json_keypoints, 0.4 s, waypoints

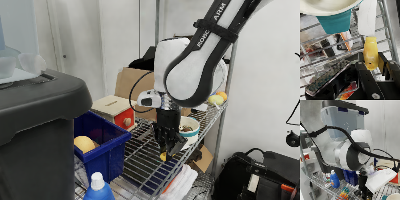R 596 -85 15, 0 0 -100, -96 27 0, 27. Camera 351 325 377, 57 -74 -35, -79 -61 2
{"arm": {"points": [596.0, -84.5, 135.4, 619.1, -91.2, 15.5, 573.7, -78.7, 15.4]}}

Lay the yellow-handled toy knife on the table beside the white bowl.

{"arm": {"points": [579.8, -59.0, 165.7, 589.6, -61.3, 45.7, 570.2, -56.0, 45.7]}}
